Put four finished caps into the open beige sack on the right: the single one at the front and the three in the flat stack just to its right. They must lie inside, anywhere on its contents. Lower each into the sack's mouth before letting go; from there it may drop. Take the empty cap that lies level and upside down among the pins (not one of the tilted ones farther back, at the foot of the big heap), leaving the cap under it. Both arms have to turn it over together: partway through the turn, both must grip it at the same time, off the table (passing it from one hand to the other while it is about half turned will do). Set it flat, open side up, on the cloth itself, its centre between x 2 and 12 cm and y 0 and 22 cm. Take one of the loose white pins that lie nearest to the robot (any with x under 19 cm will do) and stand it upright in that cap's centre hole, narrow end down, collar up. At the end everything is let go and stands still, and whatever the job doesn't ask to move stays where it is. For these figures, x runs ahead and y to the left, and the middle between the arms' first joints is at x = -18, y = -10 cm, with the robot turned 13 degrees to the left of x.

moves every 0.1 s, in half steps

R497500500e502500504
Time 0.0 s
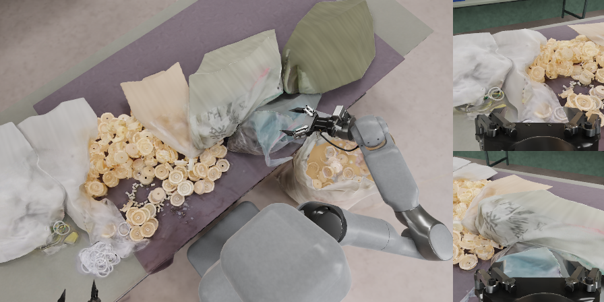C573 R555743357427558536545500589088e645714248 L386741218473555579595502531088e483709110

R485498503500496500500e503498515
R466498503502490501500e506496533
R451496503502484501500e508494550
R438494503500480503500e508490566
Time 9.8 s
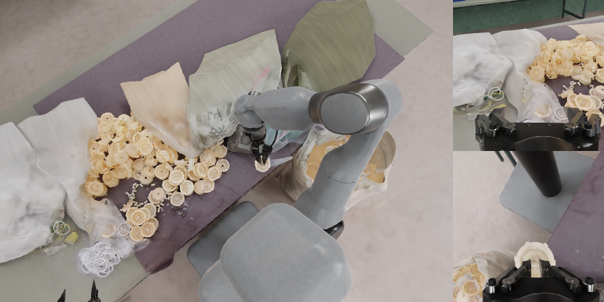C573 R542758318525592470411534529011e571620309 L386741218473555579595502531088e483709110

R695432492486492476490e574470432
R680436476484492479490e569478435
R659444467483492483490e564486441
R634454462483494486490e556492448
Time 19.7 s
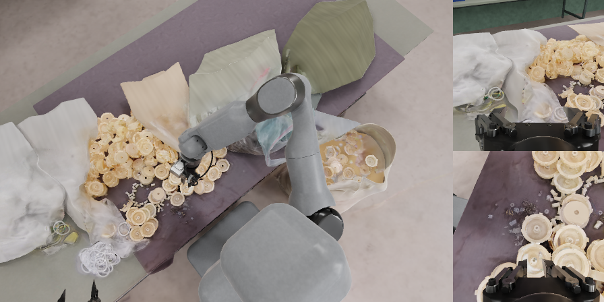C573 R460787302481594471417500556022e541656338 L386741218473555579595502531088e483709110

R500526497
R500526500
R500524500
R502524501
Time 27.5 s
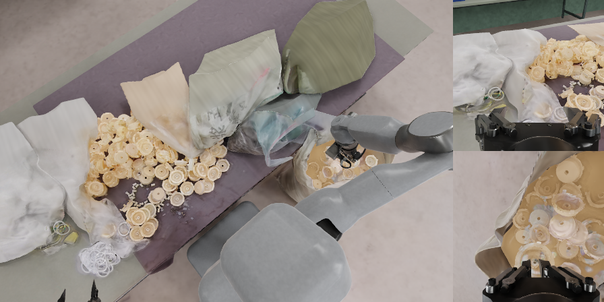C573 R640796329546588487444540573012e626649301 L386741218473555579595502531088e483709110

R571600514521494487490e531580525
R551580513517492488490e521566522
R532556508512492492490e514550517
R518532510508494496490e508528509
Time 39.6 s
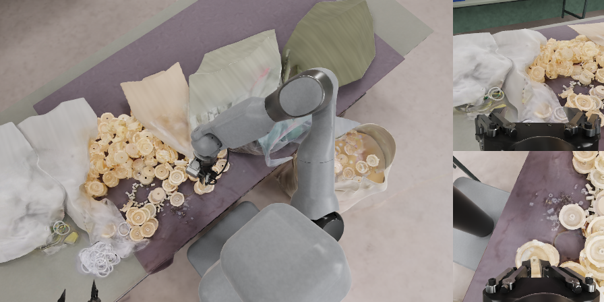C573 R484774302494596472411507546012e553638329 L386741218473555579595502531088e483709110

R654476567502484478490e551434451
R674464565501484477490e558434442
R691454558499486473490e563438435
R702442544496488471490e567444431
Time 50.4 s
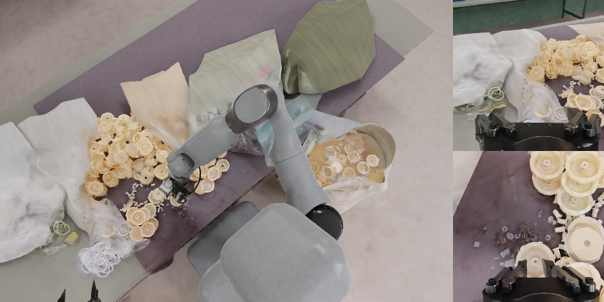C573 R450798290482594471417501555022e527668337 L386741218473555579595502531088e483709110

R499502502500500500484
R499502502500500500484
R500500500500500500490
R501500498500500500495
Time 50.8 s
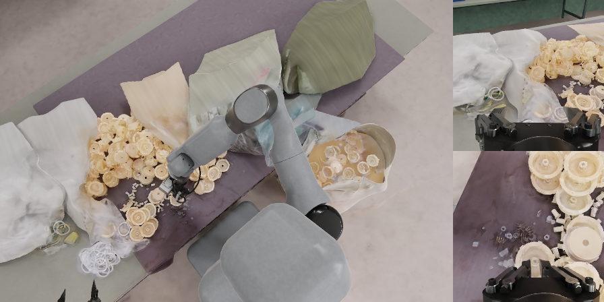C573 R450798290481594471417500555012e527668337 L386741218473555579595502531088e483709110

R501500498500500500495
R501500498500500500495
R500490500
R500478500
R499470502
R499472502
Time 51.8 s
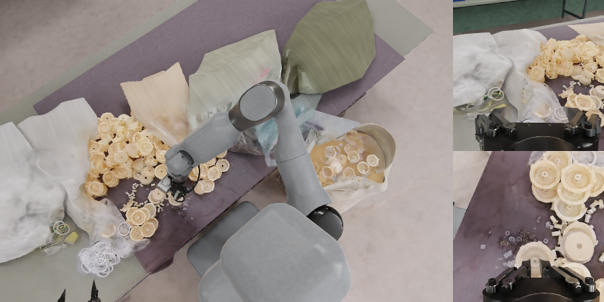C573 R450789290482594471417500555012e530662337 L386741218473555579595502531088e483709110

R501472496
R502472494
R504472493
R504472493
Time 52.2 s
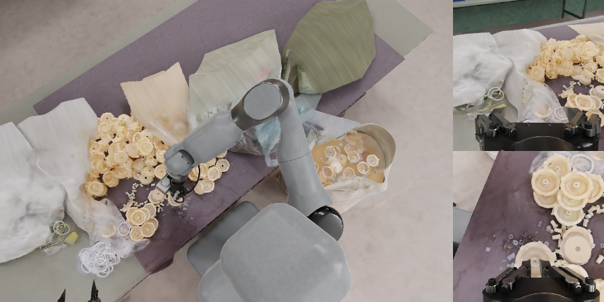C573 R450784288482594471417500555012e532659336 L386741218473555579595502531088e483709110

R505474491
R504474493
R505474491e505472488
R504472493e504468485
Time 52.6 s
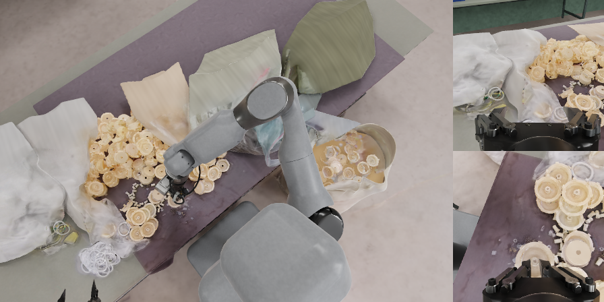C573 R451779286481594471417501556012e534655335 L386741218473555579595502531088e483709110

R504474493
R504476493
R504484495
R500492500
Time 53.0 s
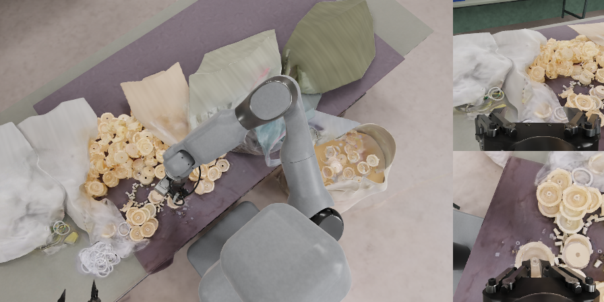C573 R452776285481594471417500555012e535651333 L386741218473555579595502531088e483709110

hold
hold
R506498505e506496499
R522500518501496498490e511484496
R545502537504492495490e519470490
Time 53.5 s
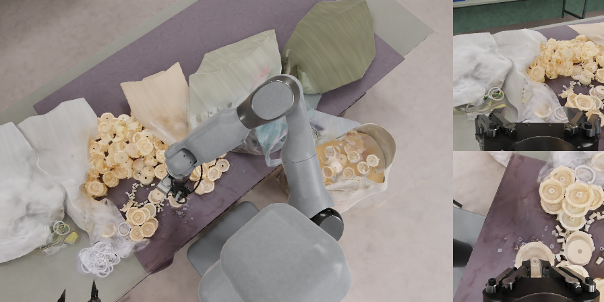C573 R455776288483594471415501553012e537649332 L386741218473555579595502531088e483709110

R568502556508490491490e527458483
R592498570509488489490e536446475
R615492581509486486490e547438468
R640484588508486481490e554434462
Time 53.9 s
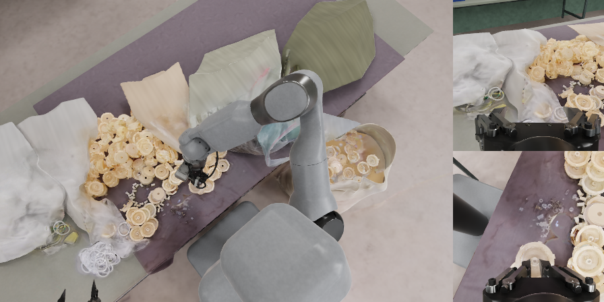C573 R476775302495597475411507544012e545638327 L386741218473555579595502531088e483709110

R661474588505486478490e561432454
R680462583503486477490e569432448
R696452573500488474490e575436443
R706442555497490472490e578444440
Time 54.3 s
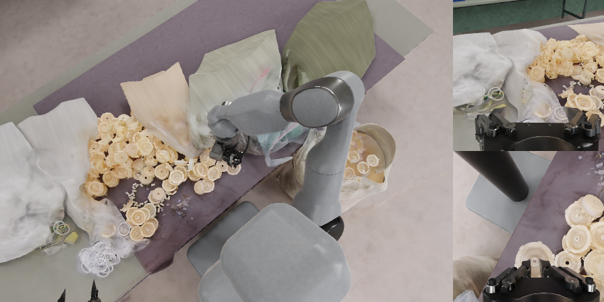C573 R515766318515596477409523534012e558625316 L386741218473555579595502531088e483709110

R711434536492494472490e582450435
R707432512487494474490e583458433
R697434493487494479490e582468435
R681438475484496482490e579476435
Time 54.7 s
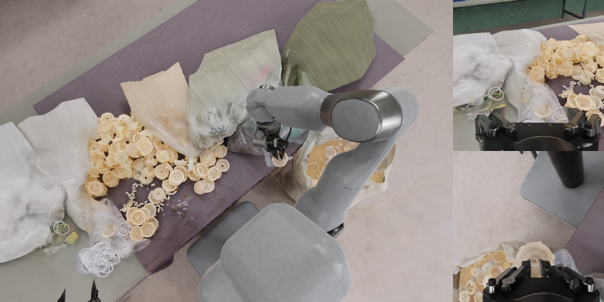C573 R558752320534589469413542526012e575617303 L386741218473555579595502531088e483709110

R664444464483496483490e571484442
R641452458480494486490e563490448
R616462456482496490490e555496455
R591472461485496493490e546500463
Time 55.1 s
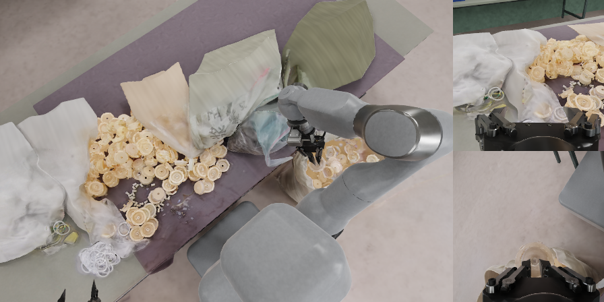C573 R586742312544580460417553516012e587615293 L386741218473555579595502531088e483709110

R564482469490496497490e534500474
R535490482494498498490e521500484
R513496490e508500494
hold
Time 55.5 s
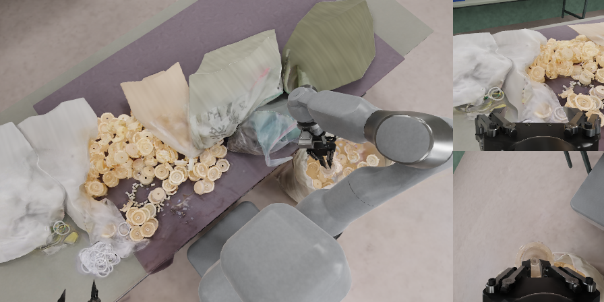C573 R592740308546578457418555512012e591615290 L386741218473555579595502531088e483709110

hold
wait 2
R505506507502504501490e507504501
R515522523509512502490e523512506
R531546544520524504490e547524512
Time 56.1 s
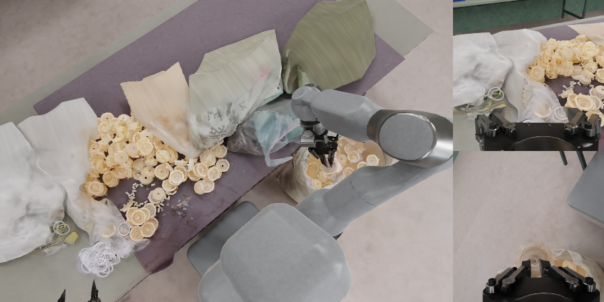C573 R595744312543580459418554520012e595617291 L386741218473555579595502531088e483709110

R551568560529534503490e566538518
R575590572533538498490e575552525
R597610577535540495490e583568532
R619626572535538492490e584580533
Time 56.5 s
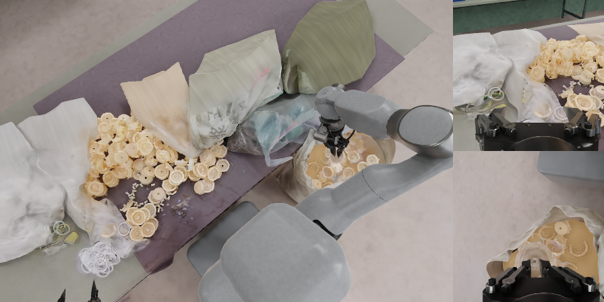C573 R612765327535589470429546553012e610629296 L386741218473555579595502531088e483709110

R639636564536532488490e580588532
R647640551534526484490e571594533
R643636537529516480490e561598532
R631626527525506479490e549596532
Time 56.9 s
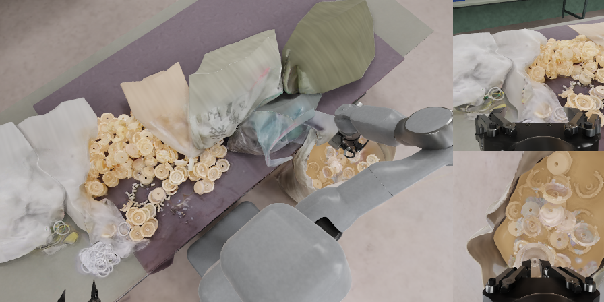C573 R642794338543589487443538573012e624648303 L386741218473555579595502531088e483709110

R609610522522498482490e537586528
R587588517518492484490e525572523
R561564511513492487490e516556518
R533536507508494494490e508534509
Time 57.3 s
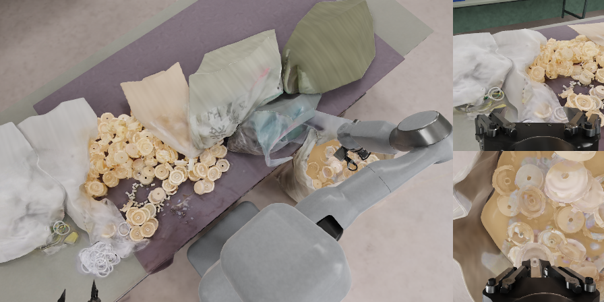C573 R657810341552585500442535574012e629662308 L386741218473555579595502531088e483709110

R515512504e503512503
R505502504
hold
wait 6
R500492500500500500514
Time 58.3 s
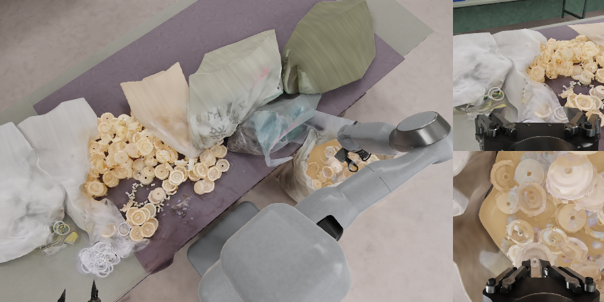C573 R659811341553585501442535574013e630663308 L386741218473555579595502531088e483709110

R500484500500500500511
R500486500500500500508
R497496497
R497500497
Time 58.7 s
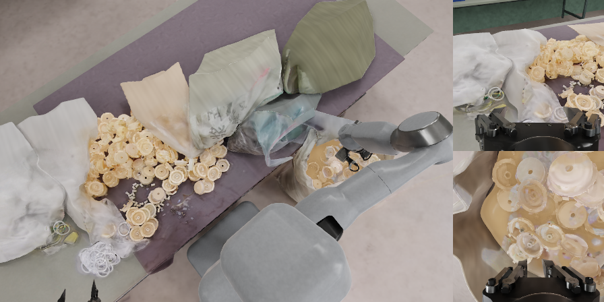C573 R659809342553585502442534574022e629661307 L386741218473555579595502531088e483709110

hold
hold
R497492497497502500500e498494499
R490472500496506502500e494478495
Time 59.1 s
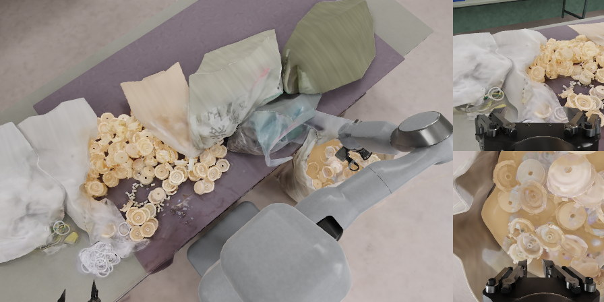C573 R658808341552585500443535574022e629660307 L386741218473555579595502531088e483709110

R482444503496510505500e485454487
R468418505495512506500e476434483
R447396508492510509500e462418480
R420380512490504512500e448406478
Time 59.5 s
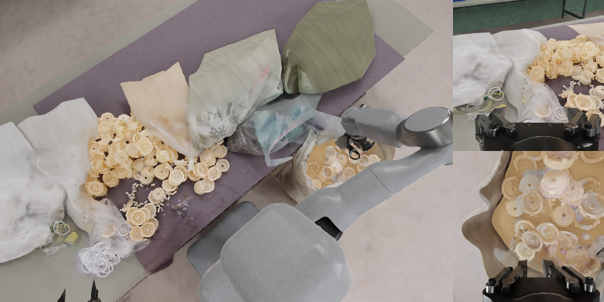C573 R649789342546588491447535577022e622646303 L386741218473555579595502531088e483709110

R396368513487498513500e431402477
R368366506481492513500e416402480
R349368495477482512500e399404482
R337376481476474511500e386412482
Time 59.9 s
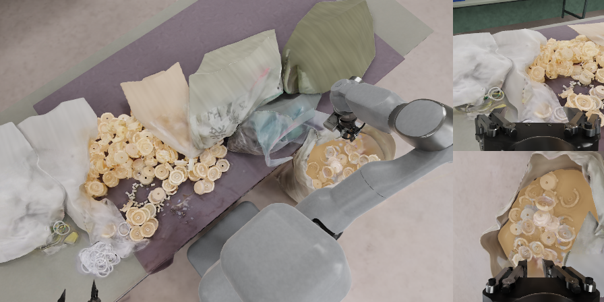C573 R620761342538590481438540567022e604626298 L386741218473555579595502531088e483709110

R334390460471468507500e376422481
R341410442466462503500e372438486
R353430426464460499500e374452487
R377446417464460496500e379466486
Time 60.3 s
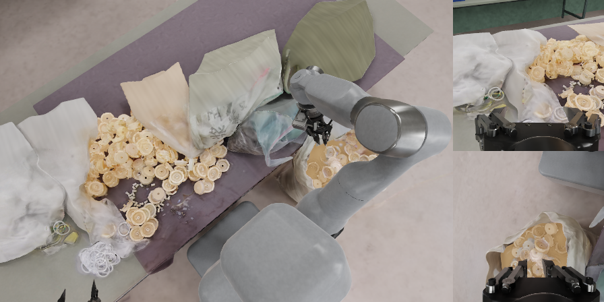C573 R587743330542586470423551538022e579613294 L386741218473555579595502531088e483709110

R402460417465464495500e392478487
R427474428469470493500e411488492
R453484444477476494500e434494495
R475492464485486496500e460498495
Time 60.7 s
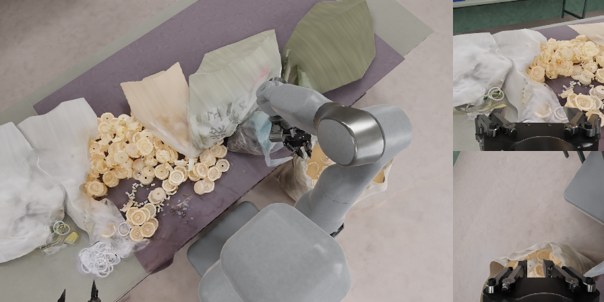C573 R573737316551578464420558511022e562610292 L386741218473555579595502531088e483709110

R491498485494496498500e484500497
R498500496
hold
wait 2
R492506504502500501500e497502503
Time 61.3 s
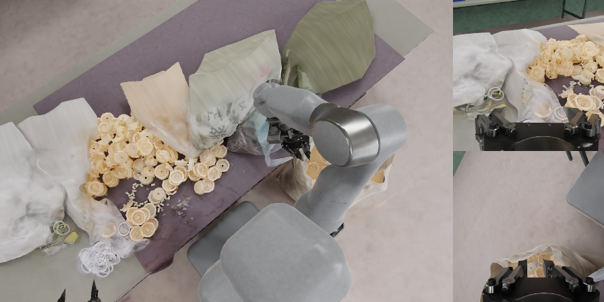C573 R573737315552577463420559510022e560611293 L386741218473555579595502531088e483709110

R469516516506498502500e487506515
R434532534509496505500e473514532
R398552546512496507500e457524550
R363568548515496513500e446534559
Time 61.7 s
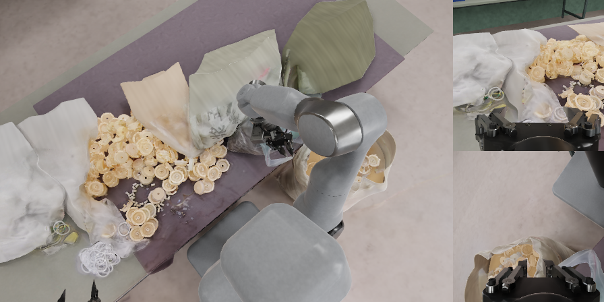C573 R556746322549582470417555513022e554614300 L386741218473555579595502531088e483709110

R331582540516494518500e441544566
R302594524514496524500e436556572
R278600499512500530500e432568576
R262598475508504535500e434578575
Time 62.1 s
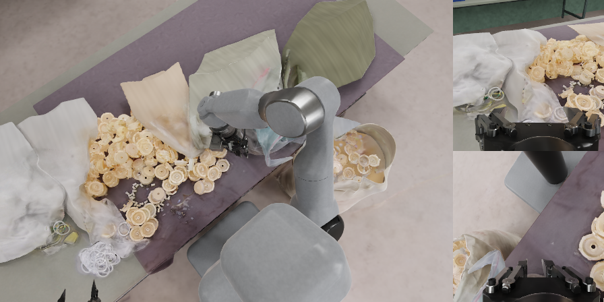C573 R514765325533592479408536517022e541627314 L386741218473555579595502531088e483709110

R256588450501508537500e435588570
R259572432495514537500e438596566
R269554422494520536500e447600558
R290536421491526534500e457598550
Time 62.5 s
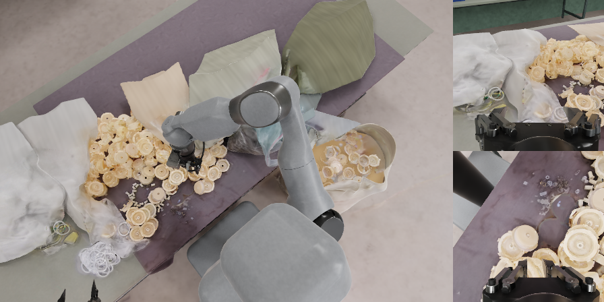C573 R465779311505597475405512528022e529645327 L386741218473555579595502531088e483709110

R316520424487528528500e463594539
R349508438487526523500e470584530
R380500454488522518500e478570523
R415496472490518512500e486554517
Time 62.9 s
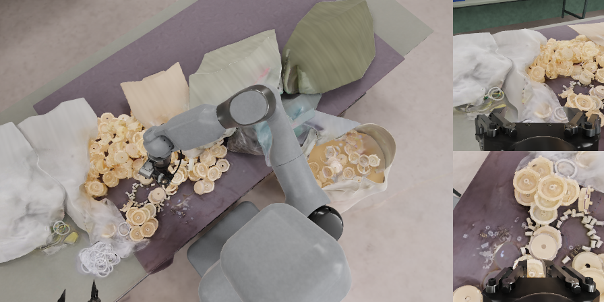C573 R436780299486594468410501544022e524661333 L386741218473555579595502531088e483709110

R450496485495512506500e492532509
R480500496497506503500e497512503
R494500498
hold
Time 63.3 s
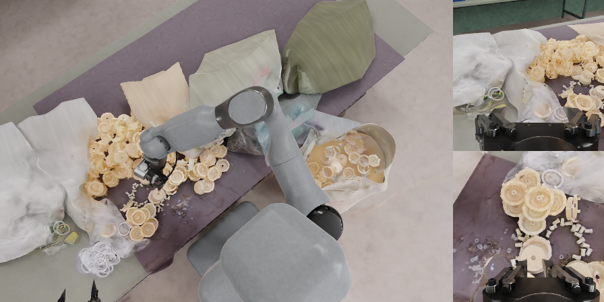C573 R432780297482592466412500548022e523664334 L386741218473555579595502531088e483709110

hold
hold
hold
R500512500501500498540
R498522496501500498540
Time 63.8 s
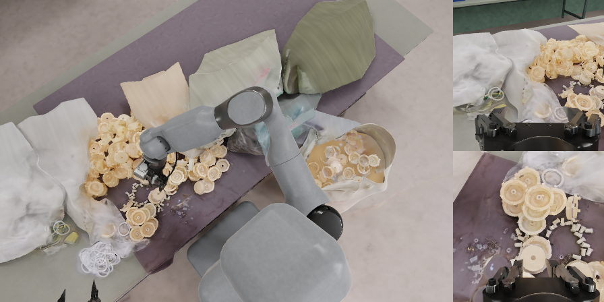C573 R432781297482593467412500548043e522665334 L386741218473555579595502531088e483709110

R497528495500500500532
R498526496500500500513e501534511
R498526496e503538513
R496524492
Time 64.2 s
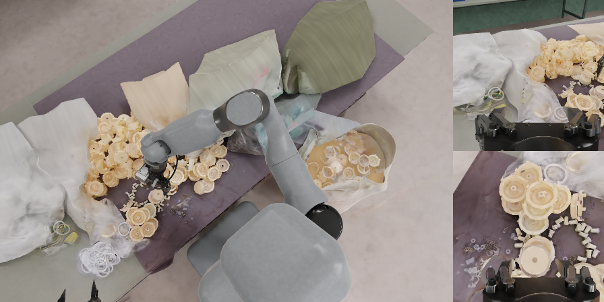C573 R431787296483593467412501547065e521671335 L386741218473555579595502531088e483709110

R495522496
R496522499
R497522500e502532510
R500522500e507534511
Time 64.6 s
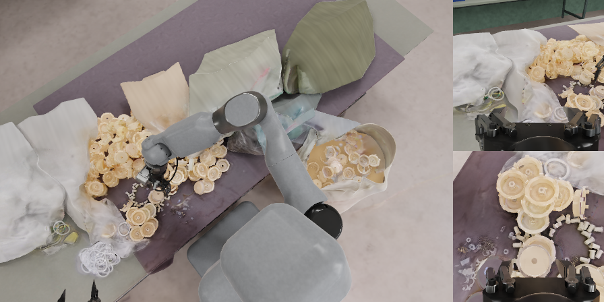C573 R431791295483593467412500547065e521675336 L386741218473555579595502531088e483709110

R498520499
R499518502
R497510503
R500504500
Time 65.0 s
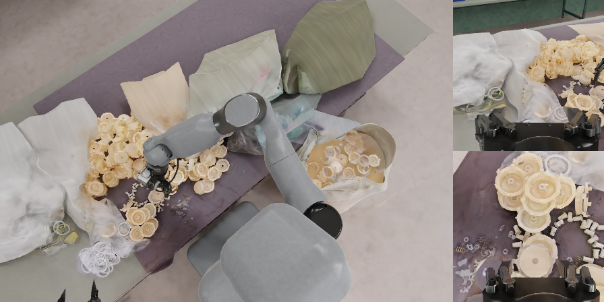C573 R431794295483593466412501548065e521678337 L386741218473555579595502531088e483709110

R499502502500500500473
R499502502500500500473
R500502500500500500482
R500500500500500500485
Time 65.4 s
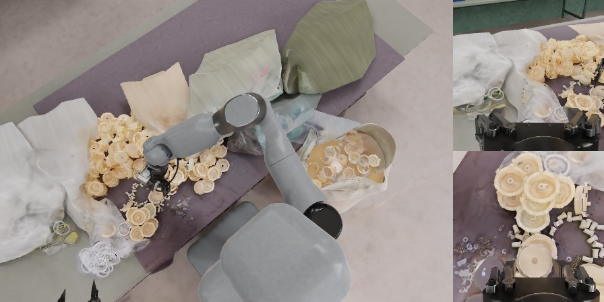C573 R431794295483593466412501548055e521678337 L386741218473555579595502531088e483709110

R500500500500500500485
R500500500500500500485
R500490500
R500480500
R499472502e515498507
R499470502e516500508
R498474499
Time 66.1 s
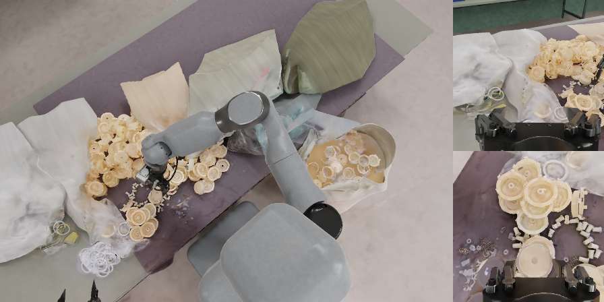C573 R431789295483593466412501548055e523677338 L386741218473555579595502531088e483709110

R501474498
R499470502
R499470502
R499482502
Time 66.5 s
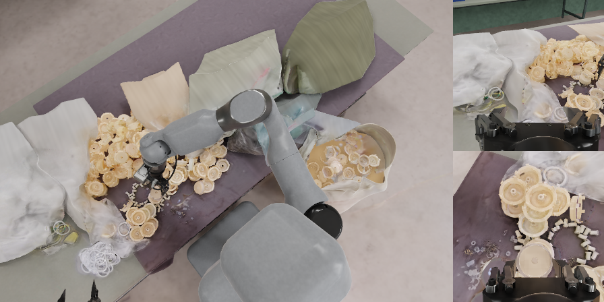C573 R431785295483593467412501547055e524675338 L386741218473555579595502531088e483709110

R499492502
hold
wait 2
R502498491496500502490e503502503
R508498468483500502490e512512507
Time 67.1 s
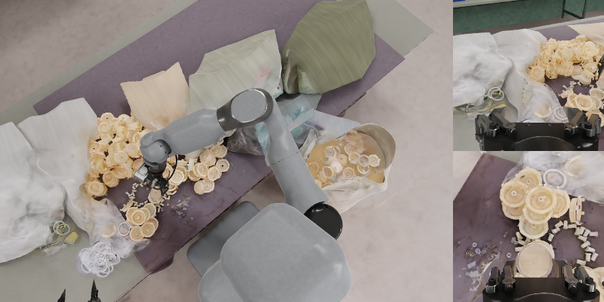C573 R431784293482591464412502548055e525676338 L386741218473555579595502531088e483709110

R516494436466500503490e523528516
R523486412450500508490e533544522
R523468400439502512490e544552525
R519448404432506517490e552560525
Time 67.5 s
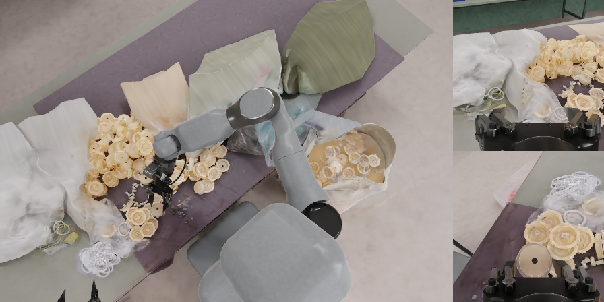C573 R434778275475569432412513546055e533684343 L386741218473555579595502531088e483709110

R513426418428512521490e559564523
R507410444427518523490e566566520
R502400476429522527490e565564515
R498402509436528528490e566558510
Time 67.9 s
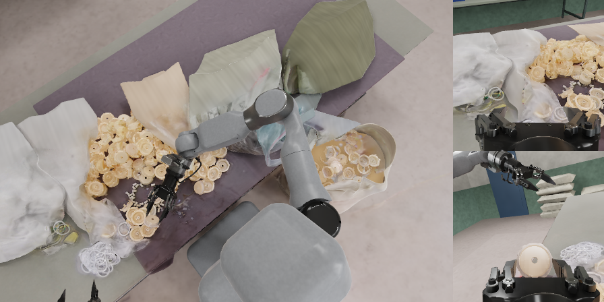C573 R435757266454519413416521549054e546697346 L386741218473555579595502531088e483709110

R499412536444532527490e565552506
R501424550453532523490e558544501
R503444554462528518490e550536499
R505460548475522515490e537526499
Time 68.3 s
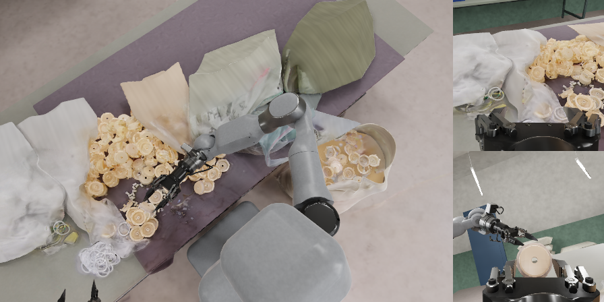C573 R434742277436484425424525560054e557705347 L386741218473555579595502531088e483709110

R504480529485514509490e523516498
R502492510495506503490e508506499
hold
hold
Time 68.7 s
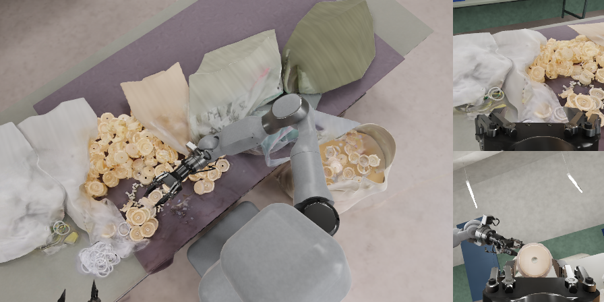C573 R435740279433479429426526562054e559706347 L386741218473555579595502531088e482709110

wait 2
L503500505501500498500e497500500
L513502521506504492500e492502501
L529504544514508483500e480506502
L540506564520510475500e469508503
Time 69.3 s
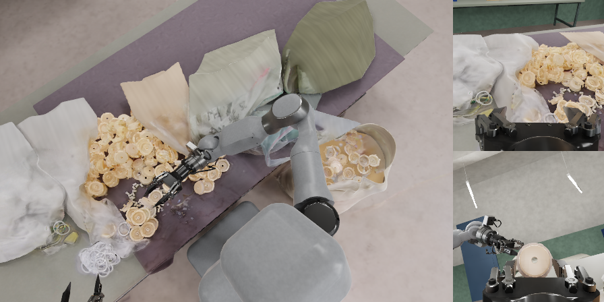C573 R435740279433479429426526562054e559706347 L391741224481551584596492527088e480709110

L550506577525510469500e463510504
L561502586528512463500e457510506
L569498590528514456500e447512508
L573494591528516450500e440510510
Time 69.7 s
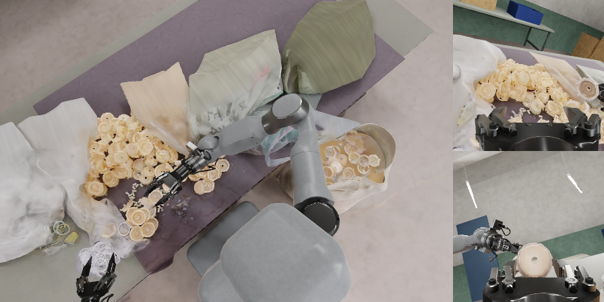C573 R435740279433479429426526562054e559706347 L404740242502535594590460514088e470711111

L574492586527514445500e437508513
L575490579524514442500e439506515
L571490571521514440500e436504518
L563492565517512439500e435500519
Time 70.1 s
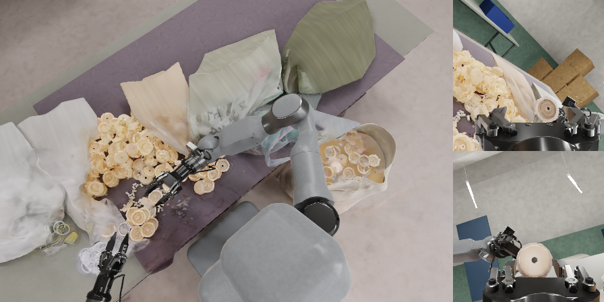C573 R435740279433479429426526562054e559706347 L419736258521512597565424495088e457712114

L557498557511510439500e437498521
L550502549505510440500e440496523
L543508543501510442500e441494524
L533514535500506446500e447490524
